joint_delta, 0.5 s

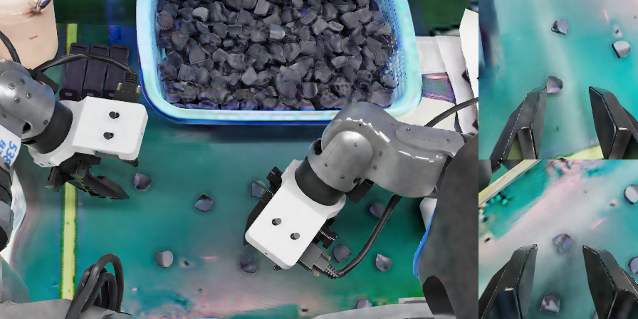R joints -65 -27 68 -12 3 27 72, 148 39 44, -39 32 -86, 64 77 -1, 35. L joints -41 67 -39 27 -23 -22 -84, 228 181 43, -19 -65 -74, -97 25 2, 34. Camera -4 201 718, 34 -19 -92, -6 -98 18

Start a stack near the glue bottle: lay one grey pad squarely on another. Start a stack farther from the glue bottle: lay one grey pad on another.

R510512509526488481489499 L494472494526521490510501
